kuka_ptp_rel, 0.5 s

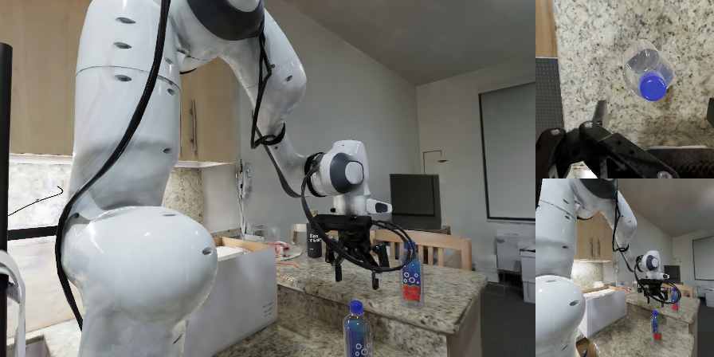R joints -1 2 -1 -133 0 136 -2, 511 -16 221, 0 -1 -100, -3 100 -1, 88. Camera -119 -338 465, 72 69 3, 69 -72 -4

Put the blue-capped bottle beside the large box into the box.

PTP_REL {A1 -0.19, A2 0.06, A3 0.19, A4 0.06, A5 0.03, A6 0.01, A7 0.05}
